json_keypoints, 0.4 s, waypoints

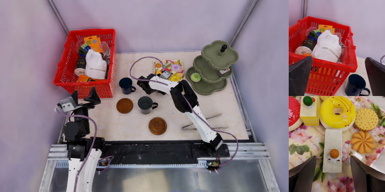R 427 -88 33, 59 -69 -42, -76 -65 1, 56. L 206 323 345, 94 15 31, 7 -97 25, 86. Camera -170 27 954, 49 3 -87, 0 -100 -4
{"right": {"points": [356.7, -5.0, 84.4, 456.1, -62.8, 33.2, 398.5, -112.4, 33.8]}, "left": {"points": [93.5, 305.2, 307.8, 210.0, 272.2, 358.3, 202.1, 374.8, 332.2]}}

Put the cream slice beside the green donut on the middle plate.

{"right": {"points": [357.1, -5.6, 84.4, 454.7, -65.5, 33.7, 400.7, -111.6, 34.2]}, "left": {"points": [93.5, 305.2, 307.9, 209.9, 272.2, 358.6, 202.0, 374.8, 332.4]}}
